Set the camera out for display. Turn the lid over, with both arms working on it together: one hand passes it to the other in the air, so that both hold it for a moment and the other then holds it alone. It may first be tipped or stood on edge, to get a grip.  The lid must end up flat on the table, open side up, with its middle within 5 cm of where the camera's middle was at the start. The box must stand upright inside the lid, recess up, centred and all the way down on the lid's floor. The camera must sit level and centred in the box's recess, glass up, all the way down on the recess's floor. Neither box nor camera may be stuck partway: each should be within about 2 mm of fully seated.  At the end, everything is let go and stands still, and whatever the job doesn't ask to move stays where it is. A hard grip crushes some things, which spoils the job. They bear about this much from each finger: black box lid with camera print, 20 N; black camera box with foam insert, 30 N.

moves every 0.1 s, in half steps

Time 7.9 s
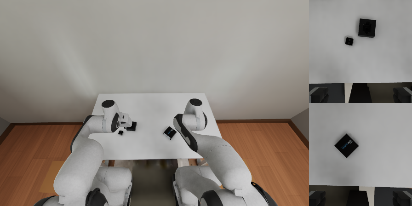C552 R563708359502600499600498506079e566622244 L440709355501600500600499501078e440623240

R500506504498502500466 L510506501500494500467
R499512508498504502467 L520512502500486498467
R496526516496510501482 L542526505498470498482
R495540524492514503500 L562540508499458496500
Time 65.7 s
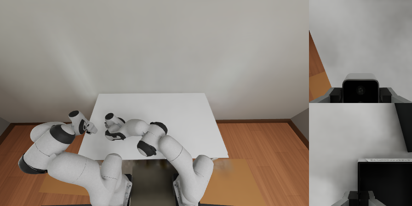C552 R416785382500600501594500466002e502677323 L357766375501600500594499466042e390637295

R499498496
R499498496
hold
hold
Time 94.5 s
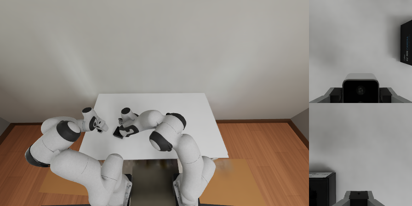C552 R452766382501600499594499466000e522644319 L382768379506599491593491465042e394636300

R606462471500500502506 L588482487488496501500
R590466475500500502506 L570484486490496501500
R596464475500500502506 L574484487490496501500
R600464474500500504506 L576484485490496501500
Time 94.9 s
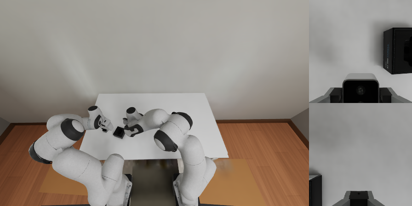C552 R463762381501600499594499467000e528638317 L393767380508599487593488466042e398634303

R610462473500500504506 L586484486488496499500
R590468475500500504506 L568486484490496501500
R594466473500500504506 L570486486490496501500
R594464473500502504506 L572486487490496501500
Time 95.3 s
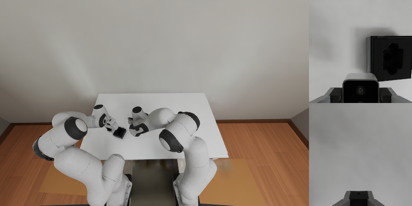C552 R474759380501600499595499467000e534633314 L404767381510598483593485467042e400634305

R596466472500502504506 L576488487490496499500
R586470474500502504506 L562488485492496501500
R572472475500502504506 L556494485494496501500
R557476475500502504506 L546498484496496503500
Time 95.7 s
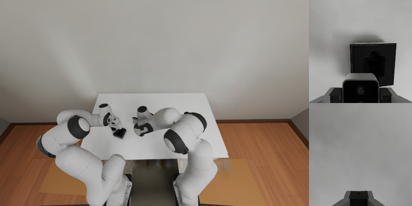C552 R484757380502600499595498468000e539629311 L414767381511597480593482467042e403634308

R545480475500502504506 L540500483496496501500
R541484477499502506506 L538502485
R537486480499502506506 L532502486
R535486480499502506506 L526502485
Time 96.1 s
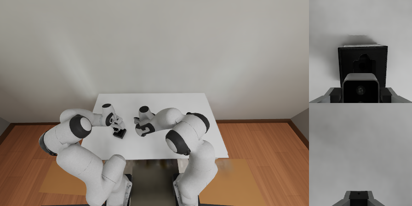C552 R487756379502600499595498468000e541628310 L419767381511597478593482467042e404634309

R528488481497504506506 L524504487
R525488481497504506506 L522506487
R521488480500504504506 L522508489
R521488480500502504506 L522508489
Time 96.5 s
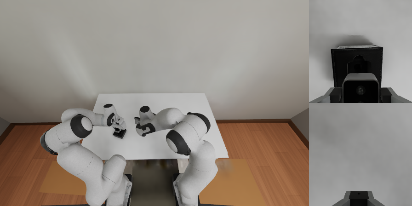C552 R488755379501600499595498468000e541627310 L421768381511597477593482467042e405634310

R521488480500502504506 L517508490
R519488480500502504506 L511508491
R518490482500502504506 L507506491
R514492486500502504506 L503506490
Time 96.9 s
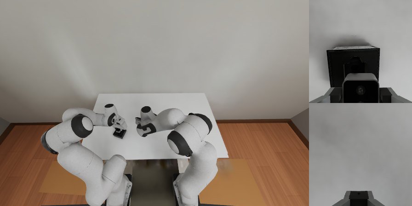C552 R490754377500600499594500467000e542626308 L423768381510597477593482467042e405634310

R507496493500502502506 L503506490
R500500498500500500506 L503506490
R496502501500500500506 L503504490
R494504503500500500506 L503500492
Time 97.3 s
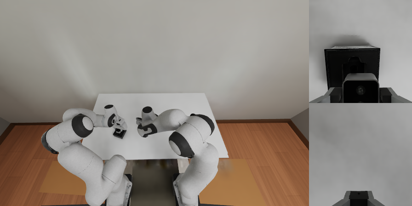C552 R491753376499600499594500467000e544625306 L423769380512597478593481469042e405634311

R494504503498500500506 L500496496
R494504503498500500506 L498492498
R494506503498500500506 L496492500
R496504503500500500506 L496492500
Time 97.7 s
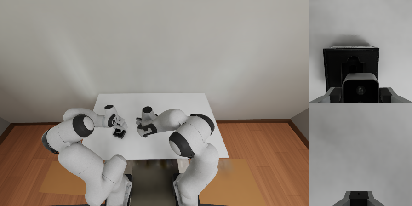C552 R491753376499600499594501467000e544625306 L424769380512597478593482469042e406633311

R496504503500500500506 L496496500
R496504503500500500506
R497504506500500500506
R497504506500500500506
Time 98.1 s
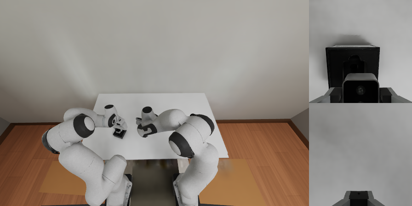C552 R491753376499600499594501467000e543625306 L423768379510597478594483469042e407632310

R497506506500500500506
R498504504500500500506
R500504504500500500506
R500502502500500500506
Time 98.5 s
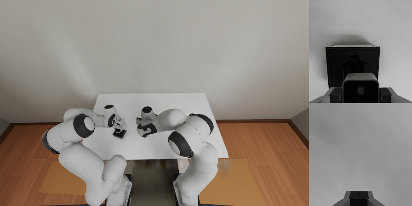C552 R490754377499600499594500467000e543625307 L423768379510597478594483469042e407632310

R500500502500500500506
R500500500500500500506
R502498500500500500506
R502498500500500500506
R502498500500500500506 L502508502
R502498500500500500506 L501514504
R500498498500500500506 L501520504
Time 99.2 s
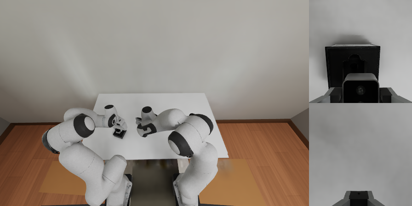C552 R490754377499600499594500467000e543626307 L423769379510597478593483469042e407633311

R500498498500500500506 L503522508500498500500
R500498498500500500506 L503524510
R500498498500500500506 L500526514
R500498498500500500506 L498524516
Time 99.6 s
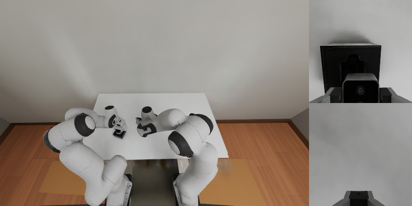C552 R490754377499600499594500467000e543626307 L423771378511597477593482469042e407634312

R500498498500500500506 L496522518
R500498498500500500506 L496522520
R500498498500500500506 L496518518
R500498498500500500506 L496514516
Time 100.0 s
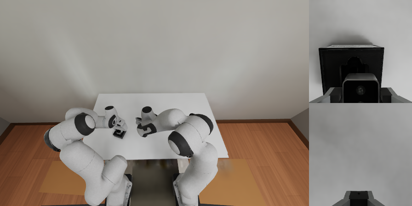C552 R490754377499600499594500467000e543626307 L423773379512596477593481470042e406635314

R500498498500500500506 L496510516
R500498498500500500506 L496508514
R500498498500500500506 L496508514
R500498498500500500506 L497508512
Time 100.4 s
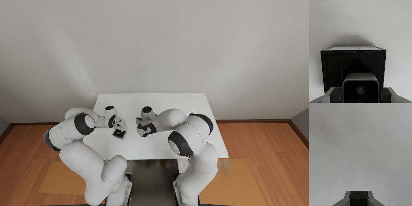C552 R490754377499600499594500467000e543626307 L423773380511597478594482470042e405636314

R500498498500500500506 L499506508
R500498498500500500506 L500504504
R500498498500500500506
R500498498500500500506
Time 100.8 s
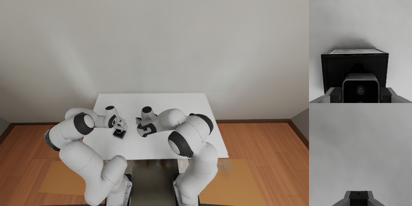C552 R490754377499600499594500467000e543626307 L423775381511597478594483470042e404637315

R500498498500500500506
R500498498500500500506
R500498498500500500506
R500498498500500500506
R500498498500500500506
R500498498500500500506
R502500498500500500506
R502500498500500500506
R502500498500500500506
R502500498500500500506
R502500498500500500506
R502500498500500500506
R502500498500500500506
R502500498500500500506
R502500500500500500506
R502500500500500500506
R500500500500500500506
R500500500500500500506
R500500500500500500506 L500502500
R500500502500500500506 L498502504
R500500502500500500506 L497504508
R500500502500500500506 L495506511502500500500
R500500502500500500506 L494508513508500503500
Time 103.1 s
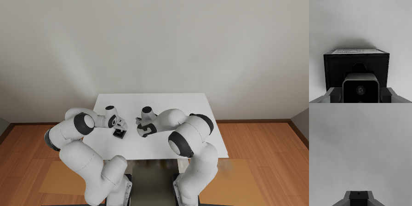C552 R490754377499600499594500467000e543625307 L422774381510597479594484469042e404637315

R500500502500500500506 L494510513511500505500
R500500502500500500506 L497512510515500508500
R500500502500500500506 L501512504517500508500
R500500502500500500506 L504512499519500510500
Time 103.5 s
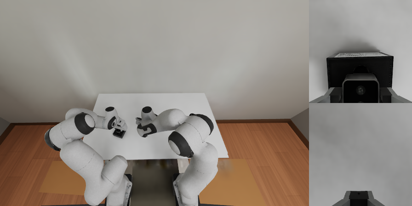C552 R490754377499600499594500467000e543625307 L421776383507599487594489468042e405637315

R500500502500500500506 L504508497521500511500
R500500502500500500506 L505506495519500512500
R500500502500500500506 L505506493519498510500
R500500502500500500506 L503504494513498510500
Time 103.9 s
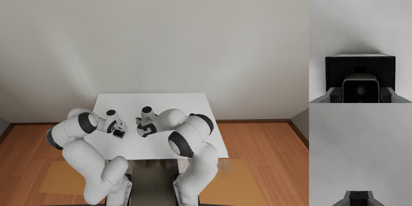C552 R490754377499600499594500467000e543625307 L422777383503600497595497468042e407636316

R500500502500500500506 L502504496509498507500
R500500502500500500506
R500500500500500500506
R500500500500500500506
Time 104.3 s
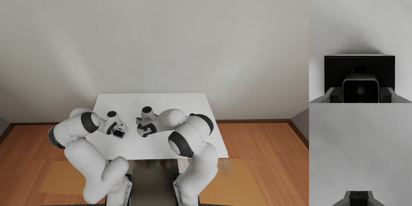C552 R490754377499600499594500467000e543625307 L422777382501600500595499468042e409635317

R500500500500500500506
R500500500500500500506
R500500500500500500506
R500500500500500500506
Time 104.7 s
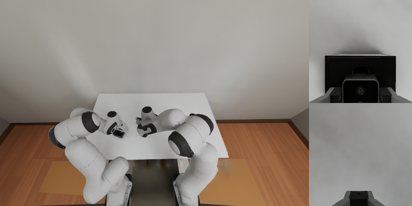C552 R490754377499600499594500467000e543625307 L422778382500600500595500468042e410635317

R500500500500500500506
R500500500500500500506
R500500500500500500506
R500500500500500500506
R500500500500500500506 L500500500500500500512
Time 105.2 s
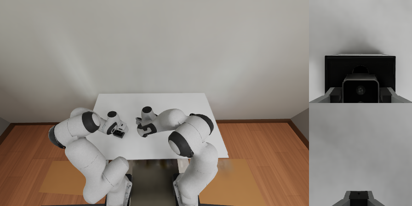C552 R490754377499600499594500467000e543625307 L422778382500600500595500468043e410635317

R500500500500500500506 L500500500500500500512
R500500500500500500506 L500500500500500500509
R500500500500500500506
R500500500500500500506
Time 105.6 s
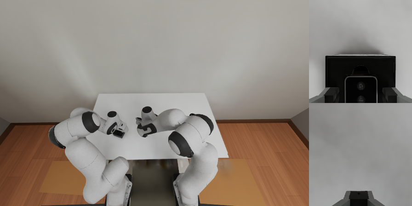C552 R490754377499600499594500467000e543625307 L422777383500600500595500468052e410635317

R500500500500500500506
R500500500500500500506
R500500500500500500506
R500500500500500500506 L500494500
R500500500500500500506 L500488500
R500500500500500500506 L500482500
R500500500500500500506 L500476500
R500500500500500500506 L502480498
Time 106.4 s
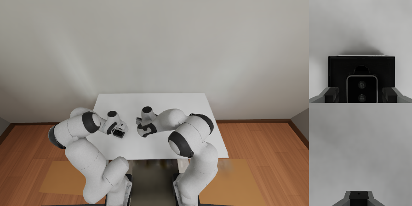C552 R490754377499600499594500467000e543625307 L422776383499600501595502468052e411634316

R500500500500500500506 L502484496
R500500500500500500506 L500490496
R500500500500500500506 L500494496495500495500
R500500500500500500506 L502496496495500495500
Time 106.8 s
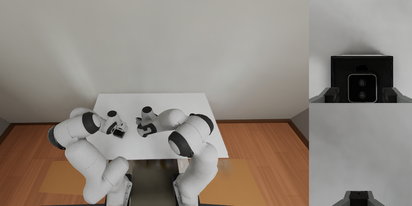C552 R490754377499600499594500467000e543625307 L422775383498600502595502468052e411633315

R500500500500500500506 L502498496495500495500
R500500500500500500506
R500500500500500500506
R500500500500500500506
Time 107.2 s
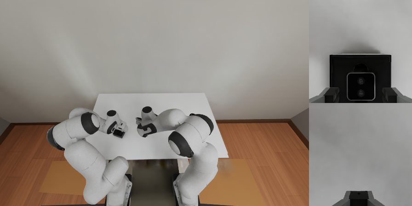C552 R490754377499600499594500467000e543625307 L422774382500600500595500468052e411633315

R500500500500500500506
R500500500500500500506
R500500500500500500506
R500500500500500500506 L500502502500500500460
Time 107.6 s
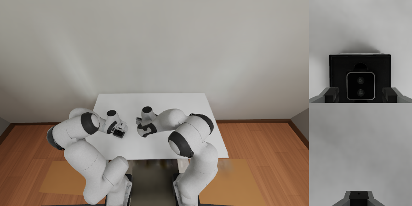C552 R490754377499600499594500467000e543625307 L422774382500600499595500468045e411633314

R500500500500500500506 L500502502500500500460
R500500500500500500506 L500502502500500500473
R500500500500500500506 L500502502500500500495
R500500500500500500506 L500502502500500500509
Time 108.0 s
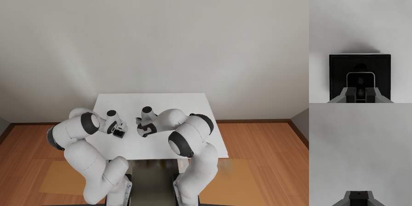C552 R490754377499600499594500467000e543625307 L422774382500600499595500468011e411633314

R500500500500500500506
R500500500500500500506
R500500500500500500506
R500500500500500500506
R500500500500500500506
R500500500500500500506 L500506502
R500500500500500500506 L500512502
R500500500500500500506 L500518502
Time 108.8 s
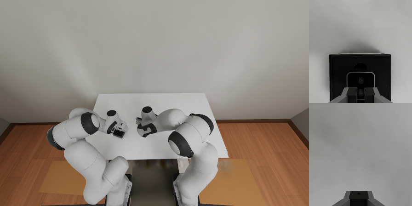C552 R490754377499600499594500467000e543625307 L422774382500600499595500468009e411633315

R500500500500500500506 L500524504
R500500500500500500506 L501526506
R500500500500500500506 L501528510
R500500500500500500506 L500528514
